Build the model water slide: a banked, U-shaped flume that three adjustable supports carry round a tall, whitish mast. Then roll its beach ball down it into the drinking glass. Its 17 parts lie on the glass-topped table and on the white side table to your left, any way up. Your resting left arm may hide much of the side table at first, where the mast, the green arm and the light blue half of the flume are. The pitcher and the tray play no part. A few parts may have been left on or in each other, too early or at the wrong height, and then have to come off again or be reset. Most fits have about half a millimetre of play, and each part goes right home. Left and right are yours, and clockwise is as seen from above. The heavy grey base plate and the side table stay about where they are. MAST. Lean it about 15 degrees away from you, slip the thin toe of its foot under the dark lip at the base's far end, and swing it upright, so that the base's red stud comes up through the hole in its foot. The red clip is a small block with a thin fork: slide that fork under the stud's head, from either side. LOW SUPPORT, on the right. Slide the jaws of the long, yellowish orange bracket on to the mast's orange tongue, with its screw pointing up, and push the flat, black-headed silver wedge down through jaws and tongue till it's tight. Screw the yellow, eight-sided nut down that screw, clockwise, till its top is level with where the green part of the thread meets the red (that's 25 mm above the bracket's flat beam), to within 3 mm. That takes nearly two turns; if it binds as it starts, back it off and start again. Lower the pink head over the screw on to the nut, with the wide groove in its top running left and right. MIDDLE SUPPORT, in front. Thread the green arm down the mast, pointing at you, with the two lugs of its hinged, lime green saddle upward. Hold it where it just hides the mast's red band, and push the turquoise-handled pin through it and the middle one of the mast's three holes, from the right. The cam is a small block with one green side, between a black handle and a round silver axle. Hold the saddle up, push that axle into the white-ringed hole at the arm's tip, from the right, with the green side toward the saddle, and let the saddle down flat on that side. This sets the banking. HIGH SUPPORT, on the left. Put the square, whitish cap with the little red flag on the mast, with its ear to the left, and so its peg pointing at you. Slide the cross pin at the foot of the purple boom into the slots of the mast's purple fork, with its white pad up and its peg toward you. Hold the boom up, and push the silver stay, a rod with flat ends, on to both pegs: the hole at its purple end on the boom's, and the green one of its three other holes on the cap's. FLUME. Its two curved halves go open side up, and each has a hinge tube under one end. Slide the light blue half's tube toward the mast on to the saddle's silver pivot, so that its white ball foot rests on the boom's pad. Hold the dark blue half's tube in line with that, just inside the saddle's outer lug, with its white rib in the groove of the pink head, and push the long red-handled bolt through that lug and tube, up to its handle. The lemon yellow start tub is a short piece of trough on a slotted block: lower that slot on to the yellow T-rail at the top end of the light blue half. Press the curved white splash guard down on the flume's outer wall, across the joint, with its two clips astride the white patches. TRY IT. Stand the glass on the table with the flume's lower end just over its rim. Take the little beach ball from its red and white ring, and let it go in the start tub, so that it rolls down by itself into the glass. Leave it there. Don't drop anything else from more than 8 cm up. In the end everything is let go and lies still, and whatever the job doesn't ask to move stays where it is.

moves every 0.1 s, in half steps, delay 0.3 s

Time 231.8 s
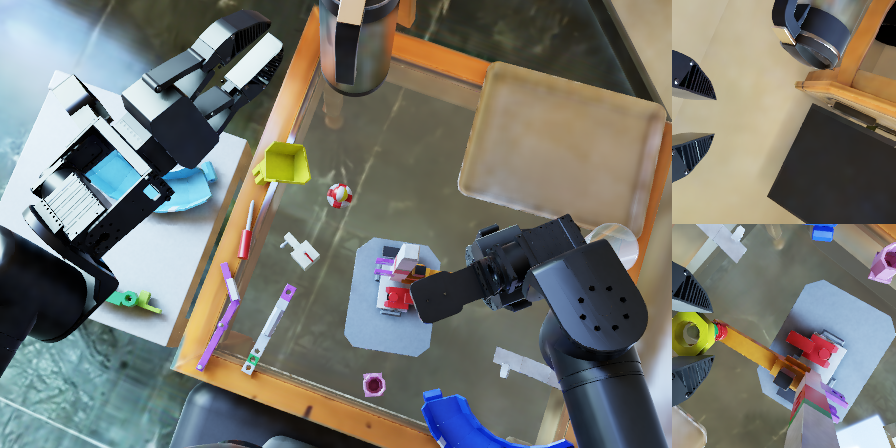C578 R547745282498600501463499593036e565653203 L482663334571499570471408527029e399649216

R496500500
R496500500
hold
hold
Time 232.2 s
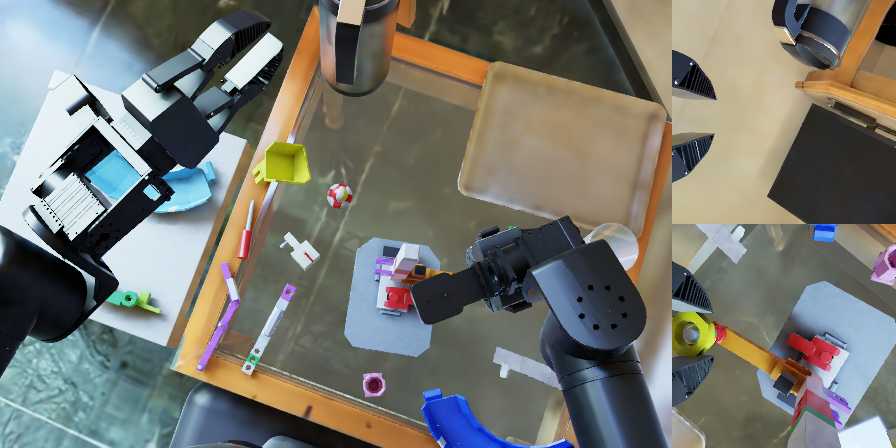C578 R548746282499600501463499593036e565653204 L482663334571499570471408527029e399649216

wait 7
R500502500
R500506500
R500508500
R501508502
R503506501
R503506501e513494507
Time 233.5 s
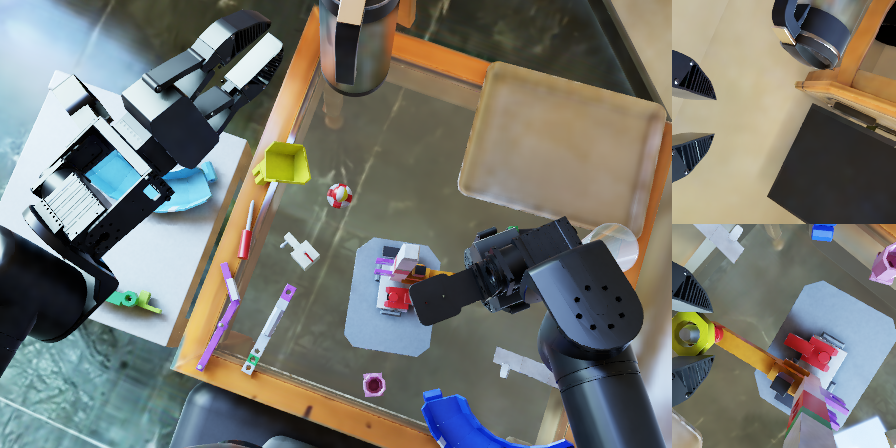C578 R547747282499600500463499593036e564653204 L482663334571499570471408527029e399649216

R503508501e514494509
R507508501
R504506500
R504504498
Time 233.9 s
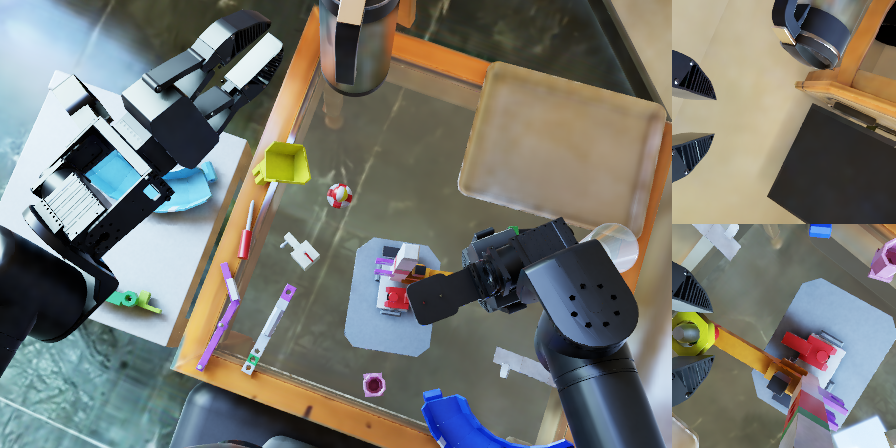C578 R547748282498600501463499593036e565653204 L482663334571499570471408527029e399649216

R504502498
R504502498
R504502498
R504502498
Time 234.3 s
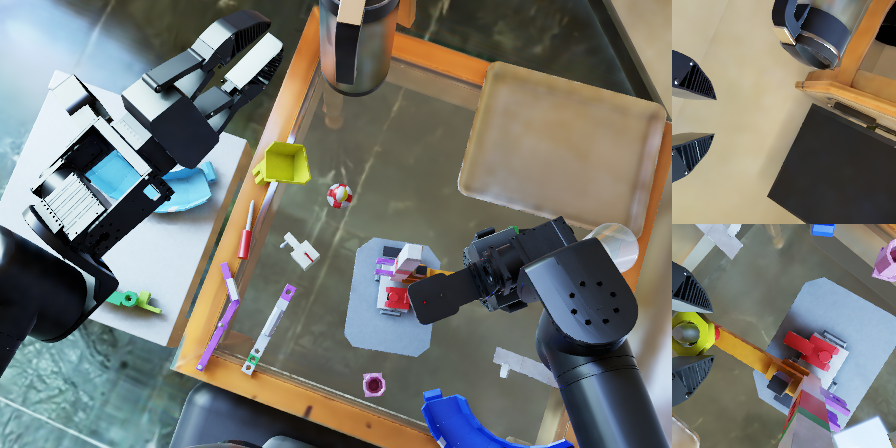C578 R547748282499600501463499593036e565653205 L482663334571499570471408527029e399649216

R504502498
R504502498
R504502498
R504502498
R504502498
R504502498
R504502498
R500500504502498499490e487504497
R498496510e459512494
R499500503e435518491
R502504495499506503490e445514490
R503504492499506503490e475506495
R502502495
R501502497
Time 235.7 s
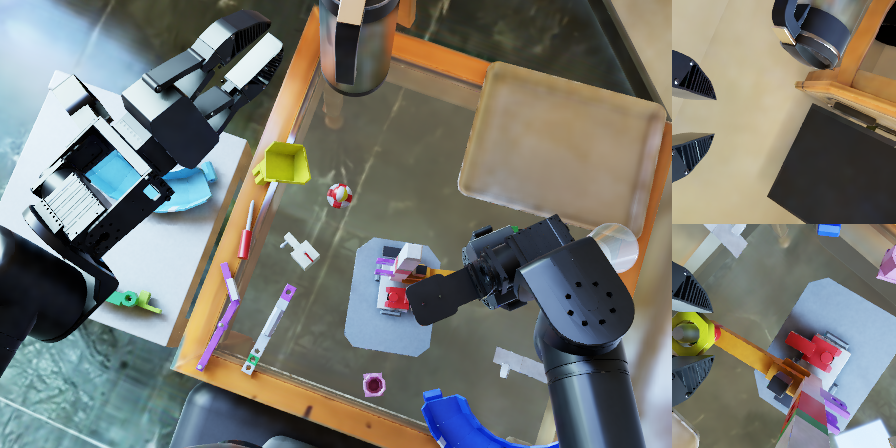C578 R547748283500600501461499592036e558655204 L482663334571499570471408527029e399649216

hold
hold
R501502497499454503490
R501502497500406504490
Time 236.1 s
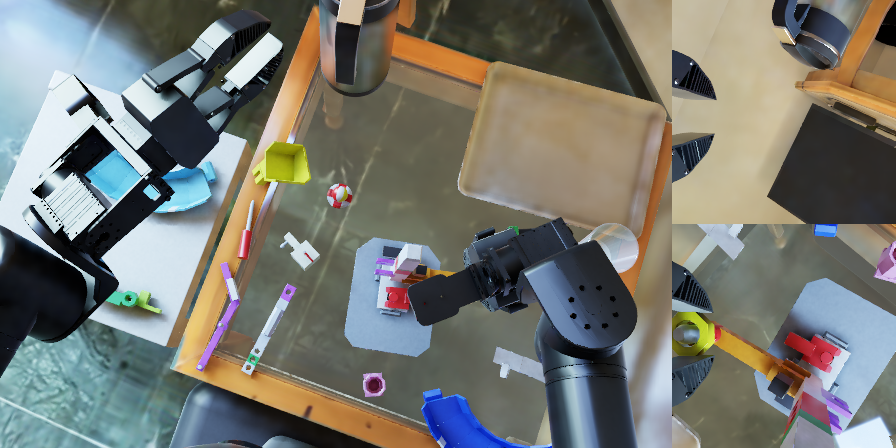C578 R547749282500600501462499593036e556655204 L482663334571499570471408527029e399649216

R502502499502392504490
R502502499500392500490
R503500501500394500490
R500498500500396500490
R500496500502396499490
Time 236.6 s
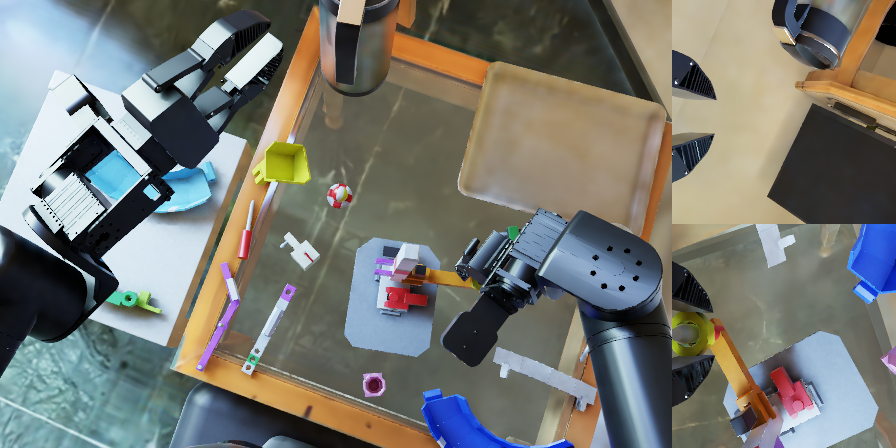C578 R548749282497600501415498552036e567650214 L482663334571499570471408527029e399649216

R500496500502394499490
R498496501502392499490
R500496500502392499490
R499498498502394499490
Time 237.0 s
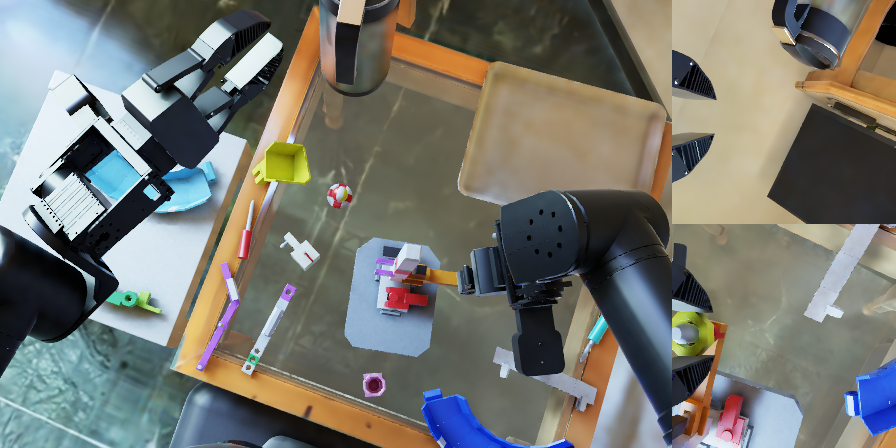C578 R548749282498600499403498477035e574640230 L482663334571499570471408527029e399649216

R499498498500394500490
R498498496498482501490
R497498495498572501490
R497502499499604503490
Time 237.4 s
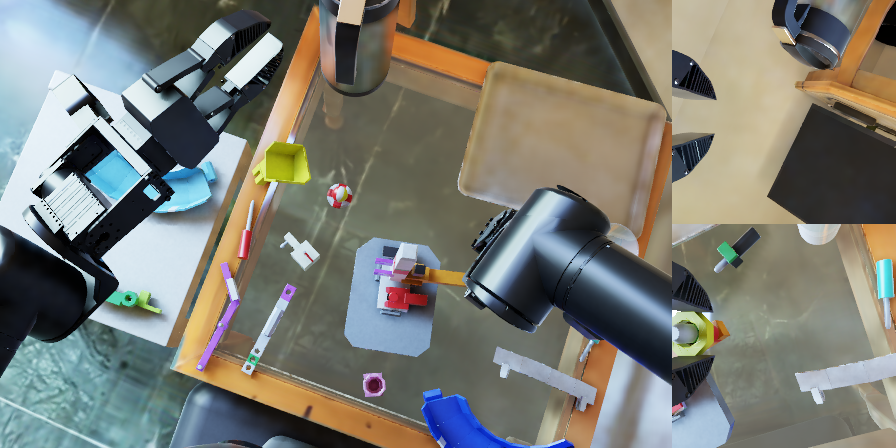C578 R549749282500600499447499415035e579631238 L482663334571499570471408527029e399649216

R496502502499606503490
R497502499499608503490
R497502499499608503490
R497502499498608505490
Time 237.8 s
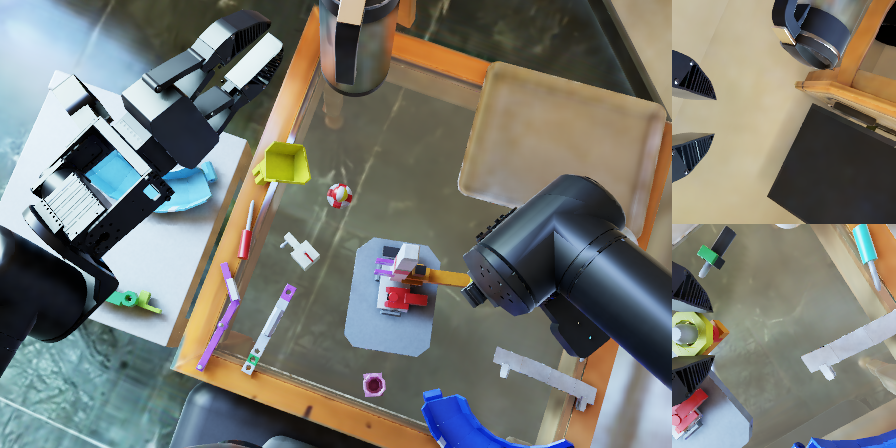C578 R549749282500600499417499445036e577635235 L482663334571499570471408527029e399649216

R498502501500608504490e480542430
R500504500499610503490e476540422
R501504497499606503490
R502502499498606501490
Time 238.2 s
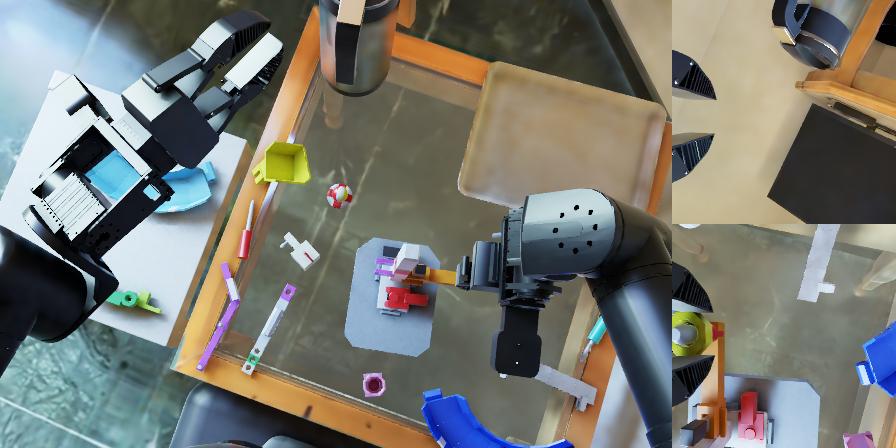C578 R548749282498600500402498520035e570646223 L482663334571499570471408527029e399649216

R503502496498606501490
R504500495500562500515
R506500495500516500515e501502488
R506500499500502500513e512498501
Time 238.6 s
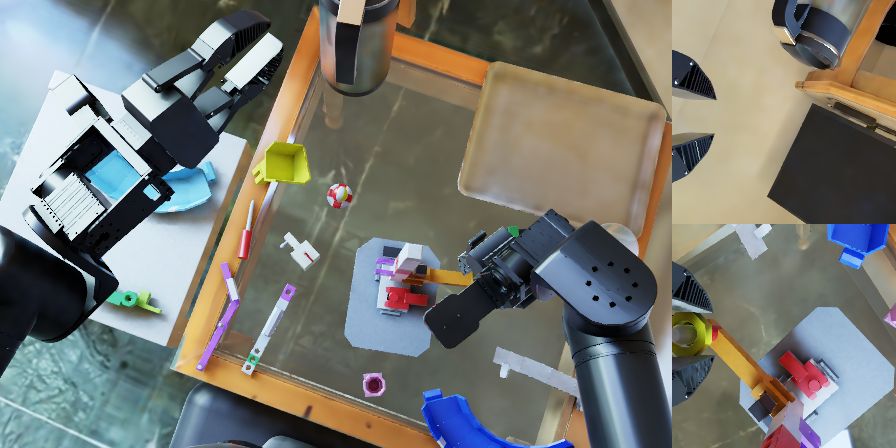C578 R547750282497600501445498584035e562653208 L482663334571499570471408527029e399649216

R512500501499500498505
R512500501
R510500502
R508500498
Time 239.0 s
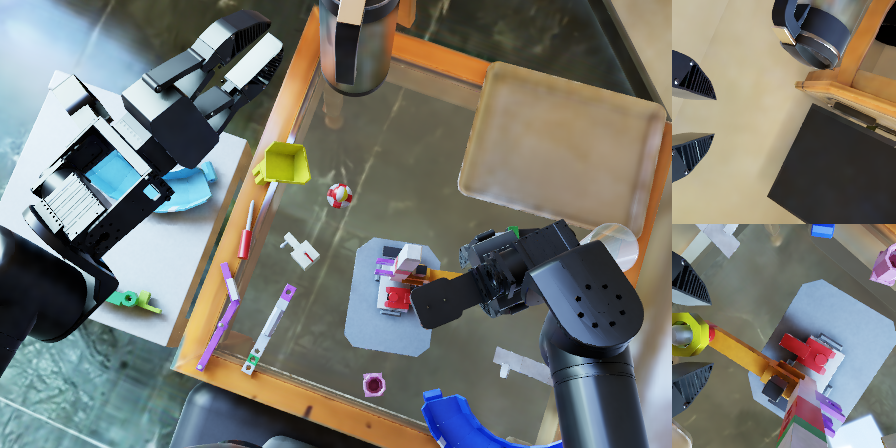C578 R547750282496600501461498592048e558655204 L482663334571499570471408527029e399649216

R506500499
hold
hold
hold
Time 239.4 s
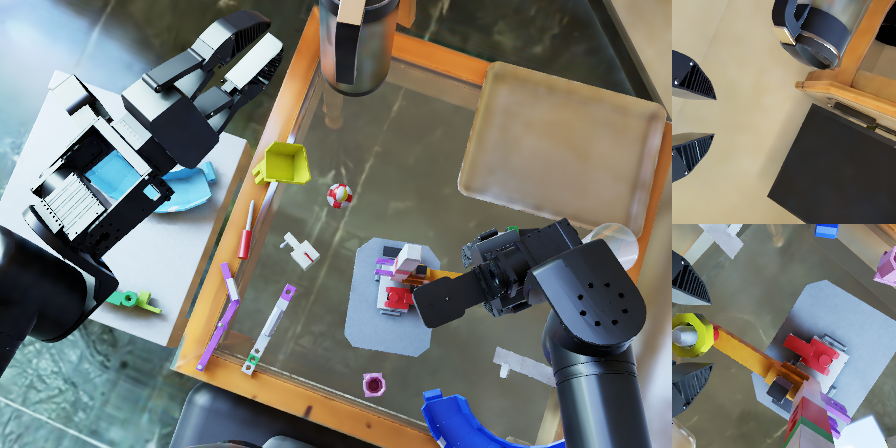C578 R548750282497600501461498592049e559655205 L482663334571499570471408527029e399649216

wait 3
R502498504495502507500
R503496505490504516500
R507496510492504520500
R503500505492502520500
R504500503495462512500e545470562
R504498503499422503500e552452592
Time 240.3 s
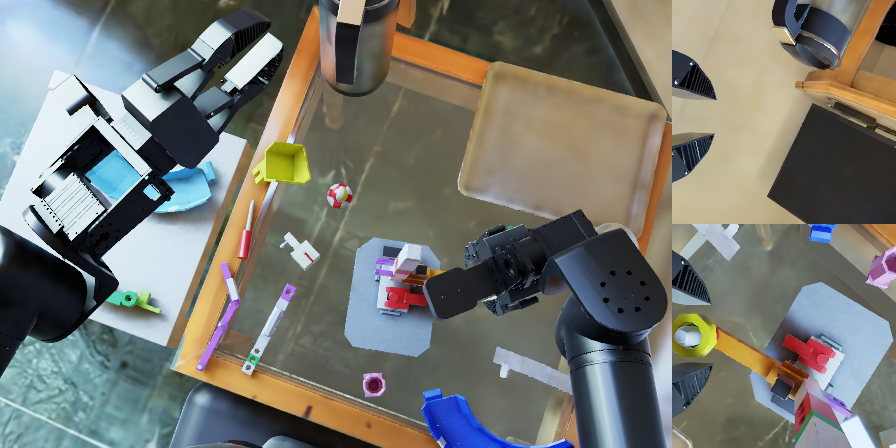C578 R548749282489599496462499592049e561653209 L482663334571499570471408527029e399649216

R513498503501406497500
R505500502501404497500
R503498505501406497500
R492496506500406500500
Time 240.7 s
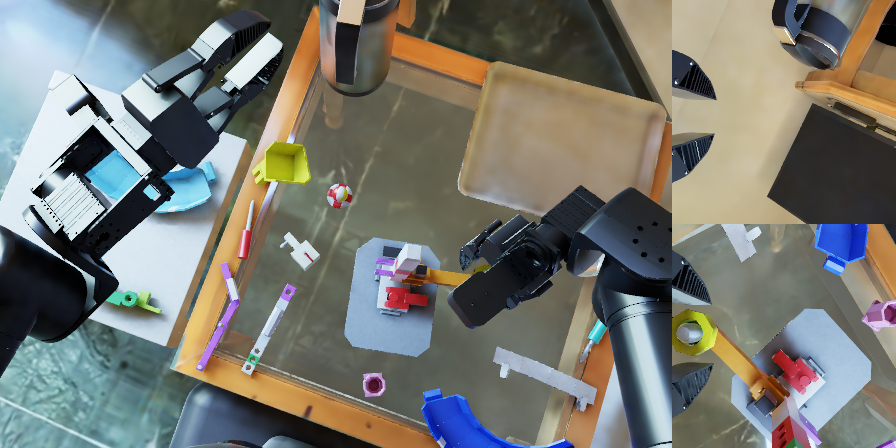C578 R548749282485598488431498573049e567647223 L482663334571499570471408527029e399649216

R497494504499404498500
R499494503501404497500
R496498502502404499500
R493500499502402499500
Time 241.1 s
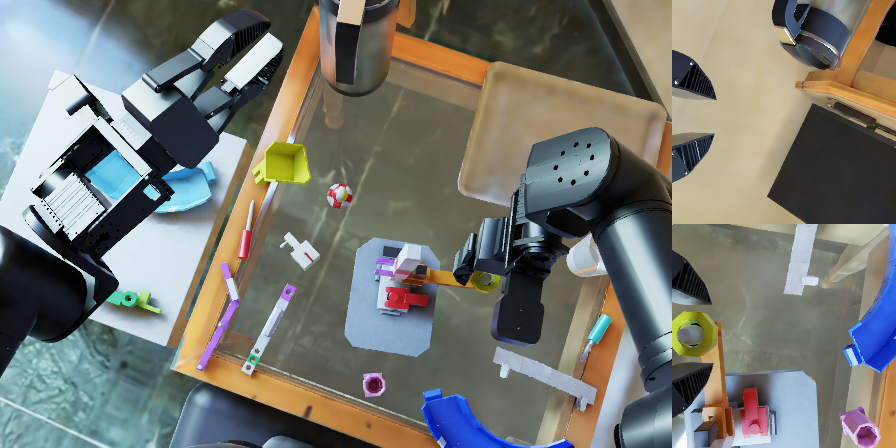C578 R549750282495598482401497512049e564635243 L482663334571499570471408527029e399649216

R496498500502402499500
R501500497502402499500
R503500496501404497500
R501500493499404498500
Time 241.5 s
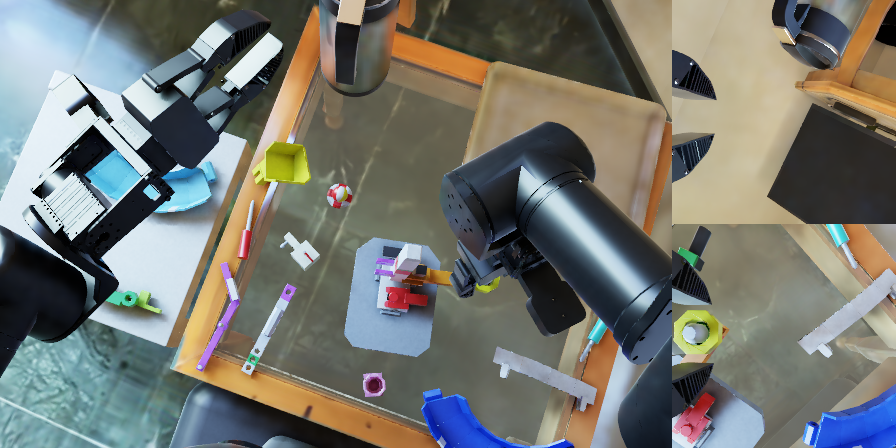C578 R548749283507599485416498445049e562631248 L482663334571499570471408527029e399649216

R502498495500404500500
R505498493499404498500
R504500491499404498500
R503500492499404498500e515462517
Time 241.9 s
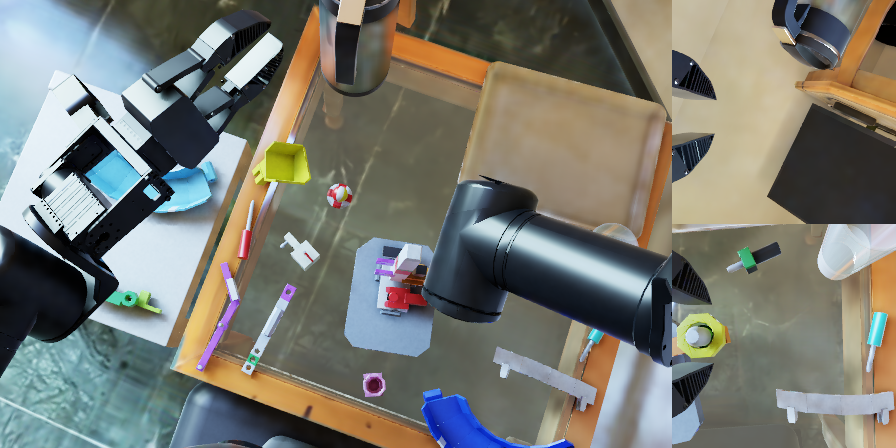C578 R548749284515599495472499404049e567625251 L482663334571499570471408527029e399649216

R496498493496444505500e517476507
R497500490492488511500
R505498502496500506500
R504498503
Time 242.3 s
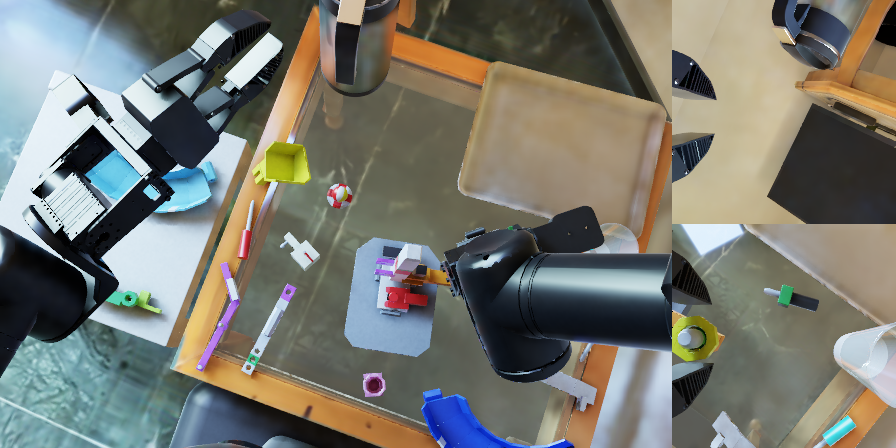C578 R548749283514599505536500407049e572617254 L482663334571499570471408527029e399649216

hold
hold
hold
R497500499496500506500
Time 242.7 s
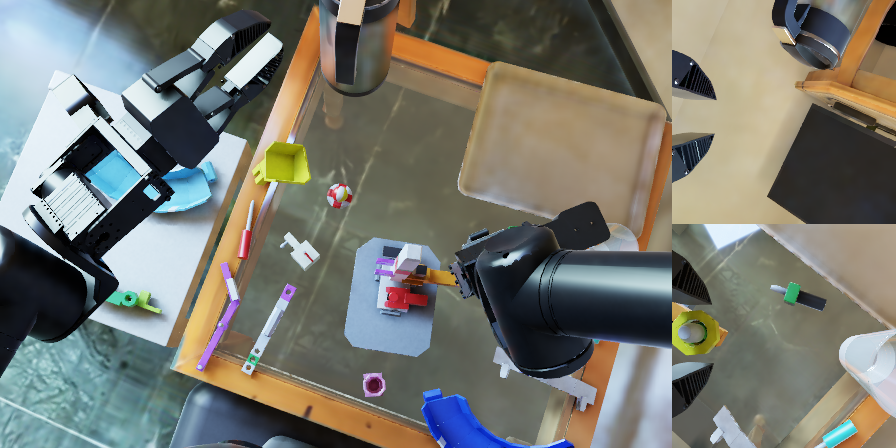C578 R549749283510599503539499408049e574615254 L482663334571499570471408527029e399649216

R497500499493500513500
R507498505497502508460
R505498506501500502460
R498500501500500500462
R498500501500500500466
R498500501500500500466
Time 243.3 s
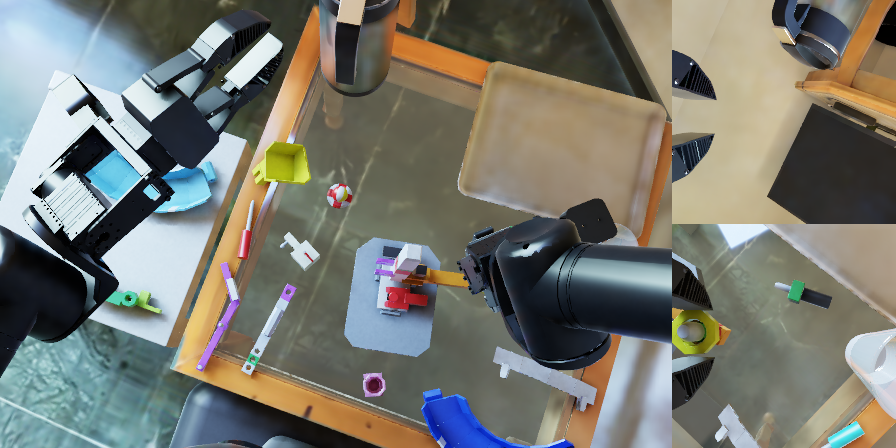C578 R549749282505600500539498408037e576615253 L482663334571499570471408527029e399649216

R498500501500500500466
R498500501504500494490
R498500501507500487490
R497500499507498487490
R496502497507498487490
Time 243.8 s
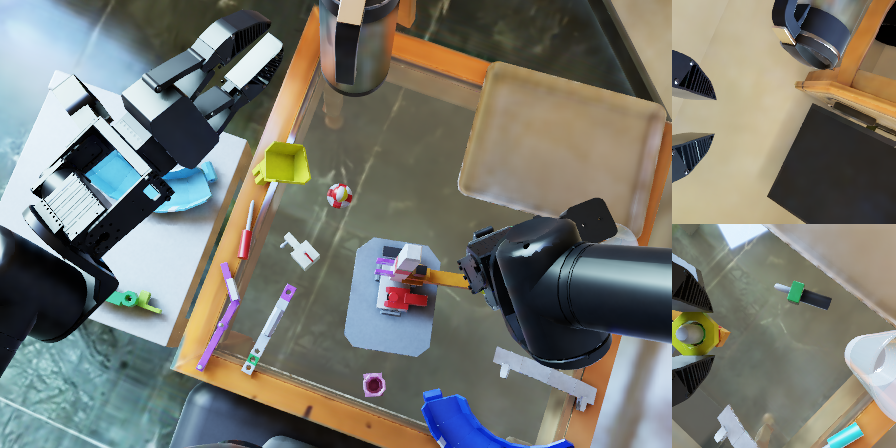C578 R549749283506600501539499408035e576615253 L482663334571499570471408527029e399649216

R496502497503544492490
R496502497500590496490
R496502502500604500490
R496504502501604502490
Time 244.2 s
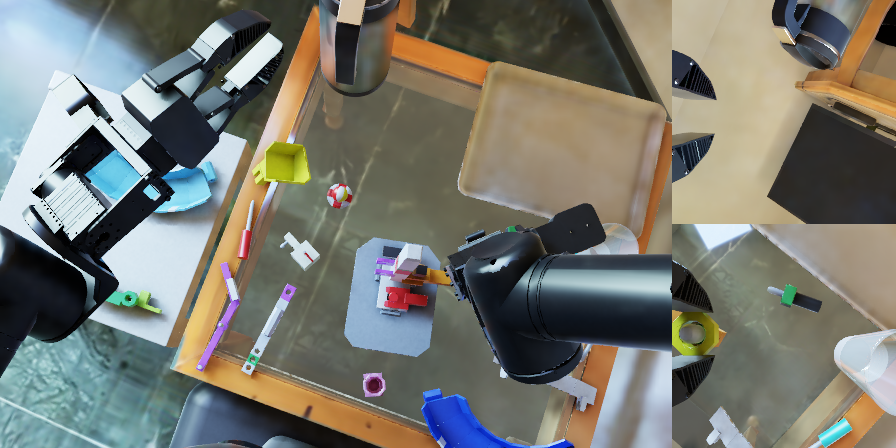C578 R549749283515599504532499405035e572617254 L482663334571499570471408527029e399649216

R499504503500606500490
R496504502498608501490
R496502502498608501490
R496502500498606501490
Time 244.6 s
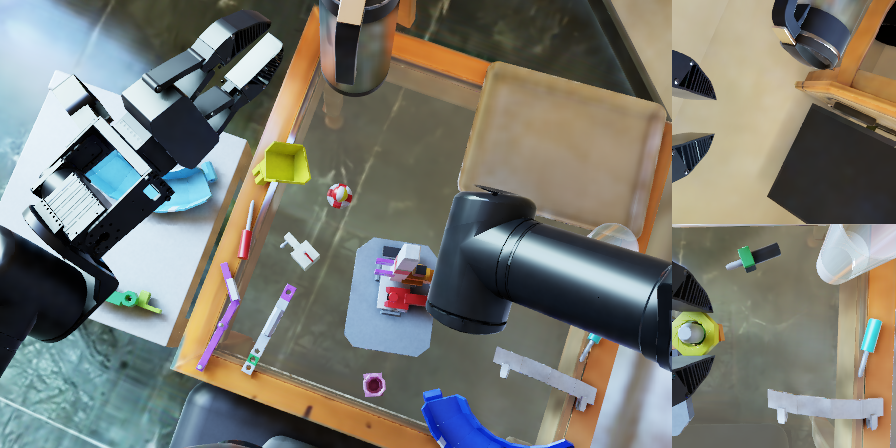C578 R549749282515599492460499408035e567627249 L482663334571499570471408527029e399649216

R496504500498606501490
R496504500498608501490
R497502499498608501490
R497502499498608501490
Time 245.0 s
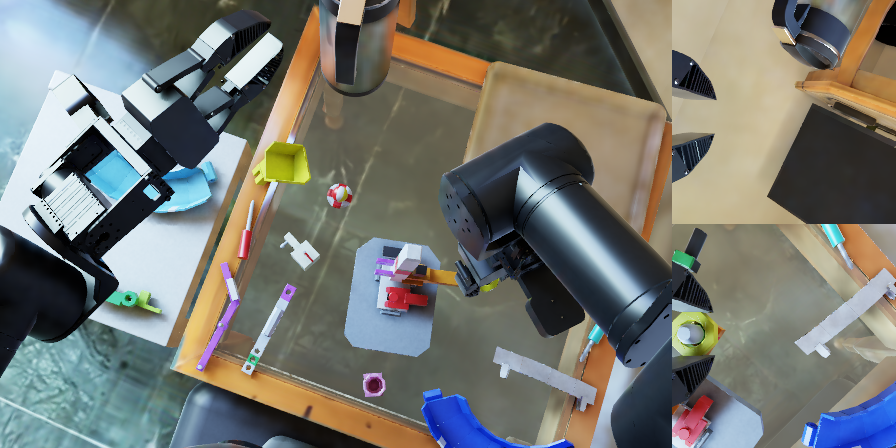C578 R549750283505598483407499463035e561633246 L482663334571499570471408527029e399649216

R497504499500610504490
R500504500502608504490
R502504499501608502490
R501502497500606500490
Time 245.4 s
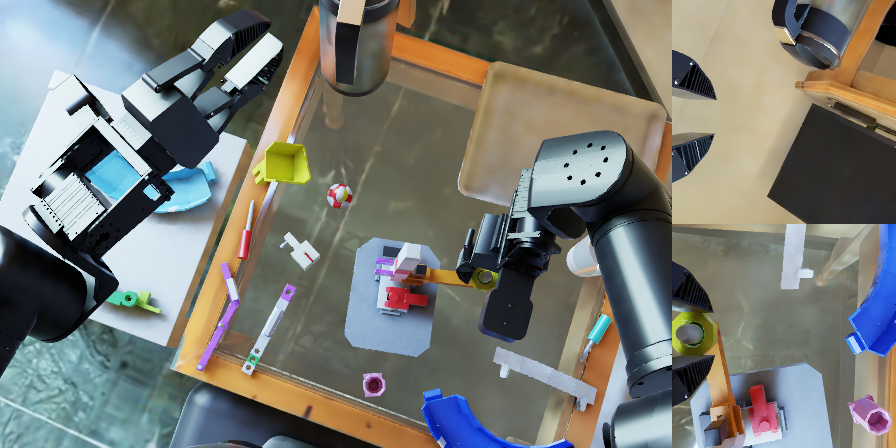C578 R548750283493598483408500540035e562640237 L482663334571499570471408527029e399649216

R501500497500560500515
R503500496500516500515e506504481
R503498501500502500513e513496500
R506500499499498498505
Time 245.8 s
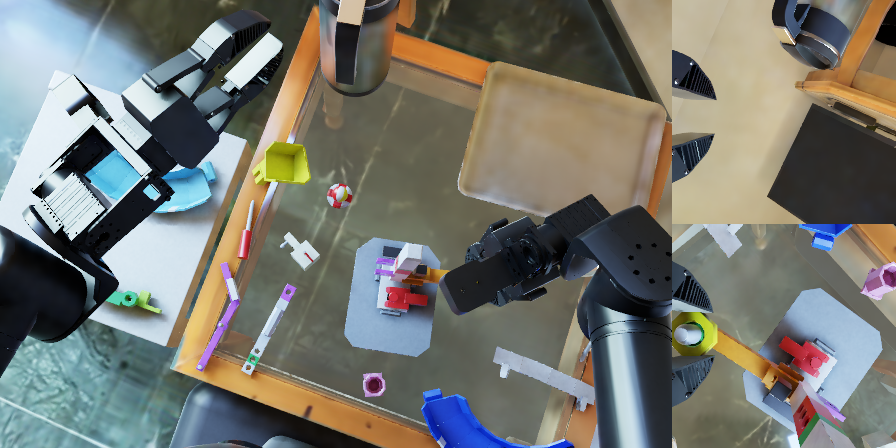C578 R548750283483598492458500591036e561652215 L482663334571499570471408527029e399649216

hold
hold
hold
hold
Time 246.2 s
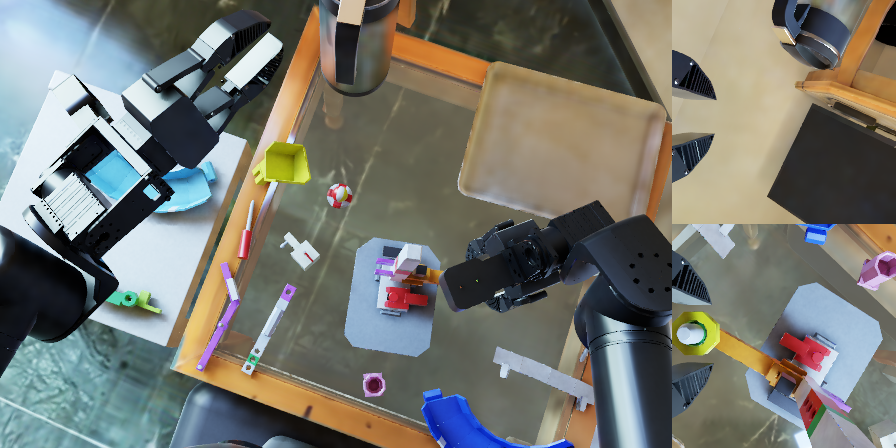C578 R548750283482598493461500592049e562652213 L482663334571499570471408527029e399649216

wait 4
R500502500500456500500
R502502499501410502500
R513496507502396499500
R515496503501396497500
R502496504499394498500
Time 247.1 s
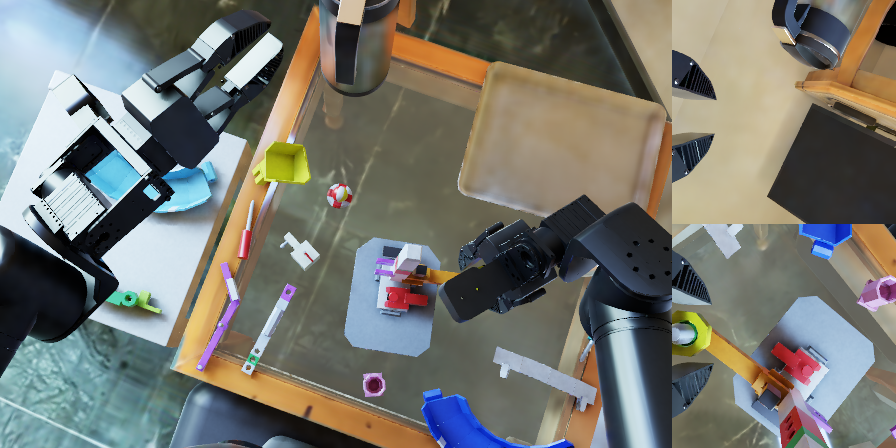C578 R547751282483598489441498581049e563649220 L482663334571499570471408527029e399649216

R497494504499394498500
R504494503501392497500
R504498500501392497500
R496500497502392499500
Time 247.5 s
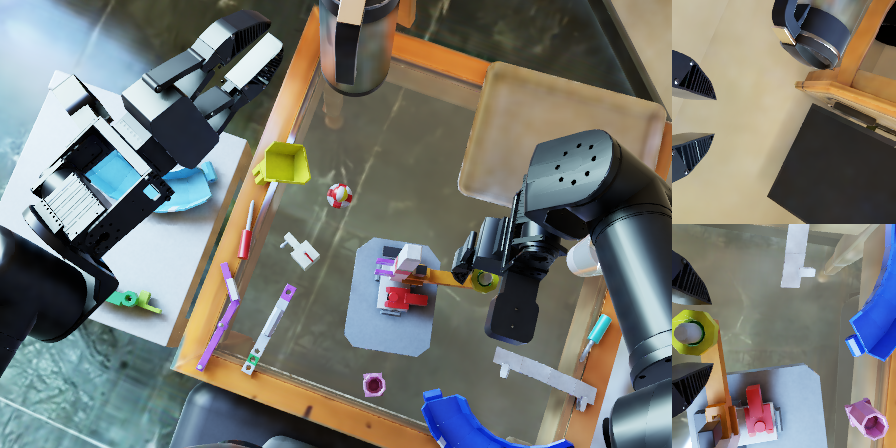C578 R548751282493598482402496517049e562636243 L482663334571499570471408527029e399649216

R501500497502392499500
R508500494502392499500
R502500495500392500500
R503500492499438498460
